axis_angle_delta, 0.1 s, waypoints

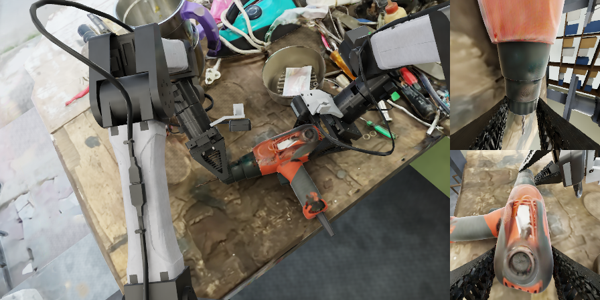R 347 54 40, -32 72 -62, 91 41 0, 69. L 280 217 37, -69 -44 -57, -53 -23 81, 39. Camera -9 41 677, 46 24 -86, 10 -97 -22

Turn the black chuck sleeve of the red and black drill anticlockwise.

right position: 0.0 0.0 0.0; rotation: -0.80 0.45 -0.39 0.5; gripper: 5.6
left position: 0.0 -0.1 0.3; rotation: 0.77 -0.08 0.64 0.7; gripper: 5.9
